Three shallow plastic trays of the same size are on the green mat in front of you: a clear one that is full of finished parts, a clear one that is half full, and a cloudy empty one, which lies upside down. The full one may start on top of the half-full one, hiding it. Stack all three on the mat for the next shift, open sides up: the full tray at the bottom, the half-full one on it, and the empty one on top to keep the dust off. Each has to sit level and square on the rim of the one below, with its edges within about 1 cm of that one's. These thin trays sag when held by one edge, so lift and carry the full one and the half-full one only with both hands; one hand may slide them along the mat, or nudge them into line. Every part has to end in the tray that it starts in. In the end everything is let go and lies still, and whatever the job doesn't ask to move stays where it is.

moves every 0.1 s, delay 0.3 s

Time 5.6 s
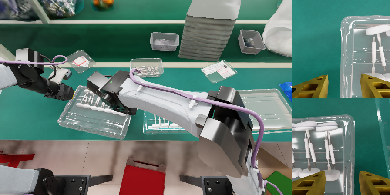C560 R478627311500595530597507477035 L408623327507595530597501476033

R503500499
R502500499
hold
hold
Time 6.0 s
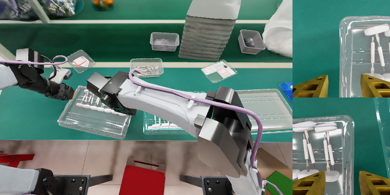C560 R479627312501595531597506477035 L409623327507595530597501475033

hold
hold
R501507500499500498500 L500506500
R501514500498500497500 L499513501499500501500
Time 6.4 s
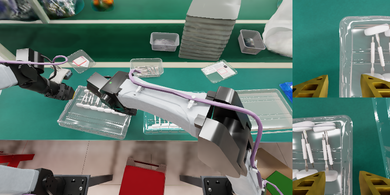C560 R479627311502595531597506477035 L409623327507595530597500475033

R501513500498500497500 L499512500
R501514500498500497500 L499513500
R501511500 L499511501
R500509500499500499500 L498511501
R500509500499500499500 L498511501500500501500
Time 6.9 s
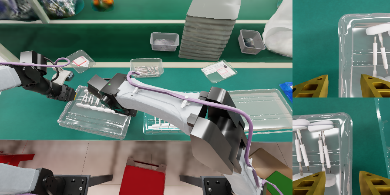C560 R479631311505596529597502476035 L409626327508596529597500475033

R500508500 L498507501
R500509501499500499500 L497506501
R499508501499500499500 L498507500
R499509501 L498510500499500501500
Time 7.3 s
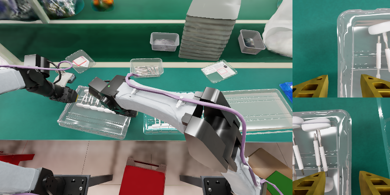C560 R480634311507596528597500476035 L409630327508596528597500475033

R500507501 L498509500
R500504500 L498505500
R500503501 L498501500
R500503501 L498500500
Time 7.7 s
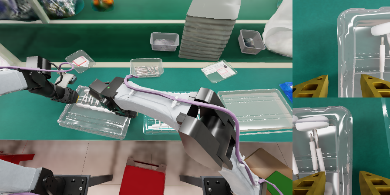C560 R479636311508596527597499476035 L409632327508596528597500475033

R500503501 L498500499
R500503501 L498500499
R500503501 L498500499
R500503500 L498500499
R500503500 L498500499
R500503500 L498500499
R500503500 L498499500
R501503500 L498499500
R500502500 L498499500
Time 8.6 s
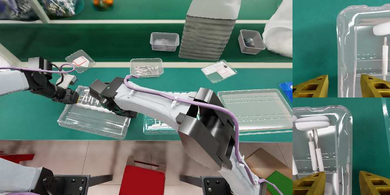C560 R479636311508596527597499476035 L409633327508596528597500474033

L498498501
L499499501
hold
hold
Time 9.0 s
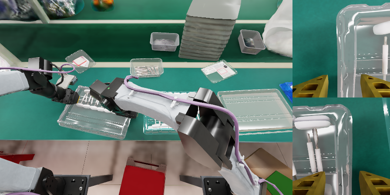C560 R480637311508596527597498476035 L409633327508596528597500474033

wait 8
R499500500499500500465 L500499500500499500467
R499500500499500500465 L500499501500499500467
R500498500500500499487 L498499501500499500487
R502498498499500499488 L499499500500500500489
R502498499499500499488 L500499500500500500489
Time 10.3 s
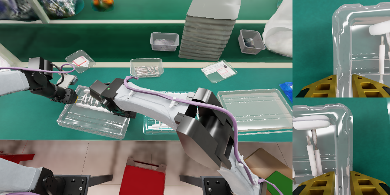C560 R479637311507596527597499477012 L410633327508596528597500474012

R503498499499501499488 L500499500500500500489
R502498498
R502498498
R503499498
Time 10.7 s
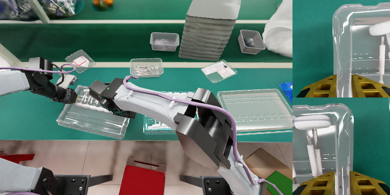C560 R478637311507596527597499477012 L409633327507596528597500475012

R503499499
R503499499
R502499498
R502499498
R502499498
R503499499
R502499499
R502499498
R502499498
R502499498
R502499499
R502499499
R502499499
R502499499
R502500499
hold
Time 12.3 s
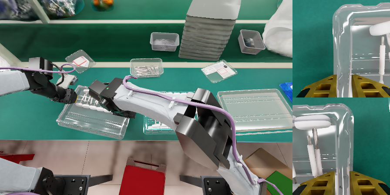C560 R478637311507596526597499477012 L409633327507596528597500474012

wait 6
R501496500 L500496500
R501492500 L500492500
R500481500 L500481500
R500471501 L499471501
R501462503 L500460503
R502457504 L501453503
R507461504 L507457503
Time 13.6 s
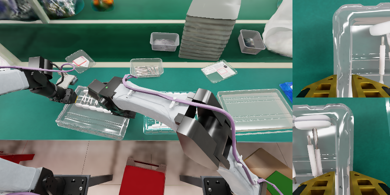C560 R479634310508597524597497477012 L410631326508596525597499474012

R513465503 L511462501
R526474503 L522474500
R535482505502498500490 L531482500502497500490
R543489508502496500490 L539488500502495500490
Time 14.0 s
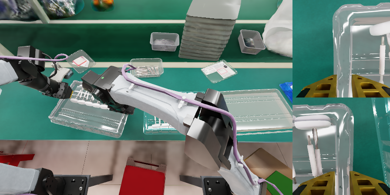C560 R479624310508597524597499476012 L410620327507596526596500473012

R543494514503494501490 L539490500503493501490
R536497517504493502490 L531491501504492502490
R535499517504492502490 L529493500504491502490
R536501517504492502490 L531495499505491502490
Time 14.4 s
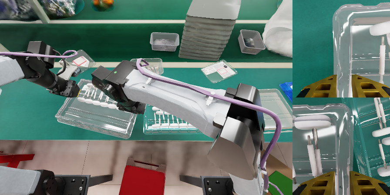C560 R492620308510597522597496475012 L423618326509597524596497473012

R540502517505492502490 L534497498505491502490
R528500516505493502490 L524497500505492501490
R528500516505493502490 L524497500505492501490
R531502518505493502490 L527498501505492502490
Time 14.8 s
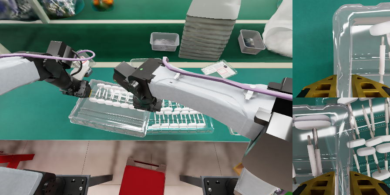C560 R505620310508597522598496479012 L436617324508597523597498477012

R539502518505492502490 L535499501505492502490
R531500516505494501490 L527499503505493501490
R531500517505494501490 L528500505505494501490
R533502519506495502490 L531501507505494501490
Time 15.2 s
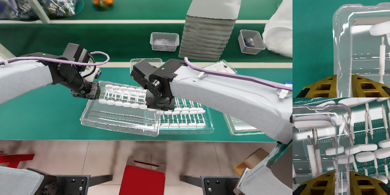C560 R516621311506597522599497484012 L446617322506597524598499482012

R542502519506494502490 L540502508505494501490
R533499518507496501490 L530500509505495501490
R532498519507495501490 L529499509505494501490
R533499520508494501490 L531500508505494502490
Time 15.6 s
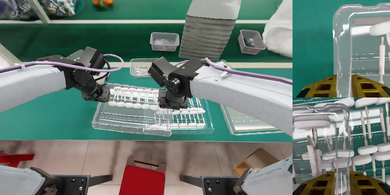C560 R527622312505598520599498488012 L456618319505597524599499486012

R542501520508493501490 L539501507504493502490
R532499518507494501490 L530501507504494501490
R530498519508494501490 L528501506504493501490
R532499520508493501490 L530500505504493502490
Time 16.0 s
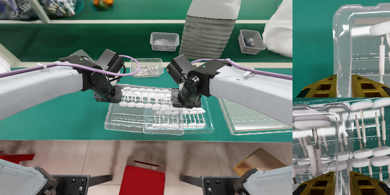C560 R538623313504598520600498491012 L468619319504597524599499488012

R541500520508493501490 L539502505504492502490
R545500520508493501490 L542504505504492501490
R539500520509493501490 L536504505505492502490
R531500520510493501490 L529504506505493502490
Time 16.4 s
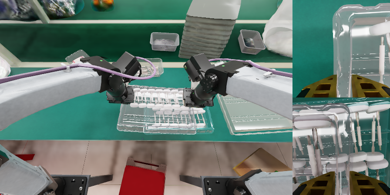C560 R549623314502598519600499494012 L479619318503597524600499491012

R523498520510494501490 L521502507505493502490
R518498521511495501490 L516504509505494502490
R515499520511495501490 L513505510506495502490
R513500520511496501490 L511506511506495502490
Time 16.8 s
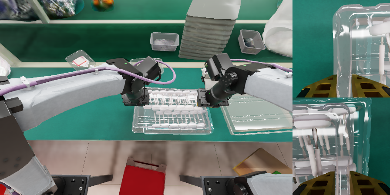C560 R561625314501598517600499497012 L490621316502597523600499494012

R512499519511496500490 L510506511505495501490
R510497520511496500490 L508504512506496501490
R508499520511497500490 L506506512506496501490
R507500520511497500490 L505507512506496501490
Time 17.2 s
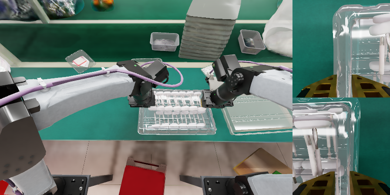C560 R565627315501598517600500498012 L494622316501597523600500495012

R506501520511497500490 L505508513506496501490
R505500521511497500490 L505508514506496501490
R504499522512497500490 L504508514506497501490
R503498523512497500490 L503507515506497501490
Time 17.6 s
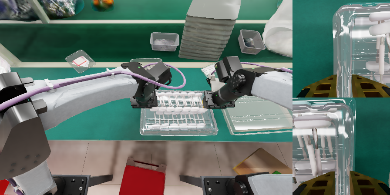C560 R566628314500599517600500499012 L496624315501597523600500496012

R503497523512497500490 L502506514506496501490
R503496524512497499490 L502505515506496500490
R503496523511497499490 L502505515506496500490
R503496522511497499490 L502505514506496501490
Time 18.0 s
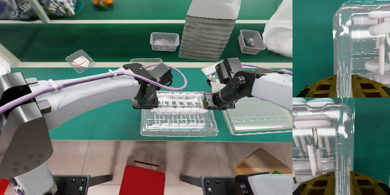C560 R567629314500599517600501498012 L496624315501597523600500496012

R503496522511497499490 L502505514506496500490
R502496520510497499490 L501505512505496500490
R499495518509497500490 L499504509504496500490
R498495514507497500490 L498504506502497501490
R497496510505497500490 L497504503500497501490
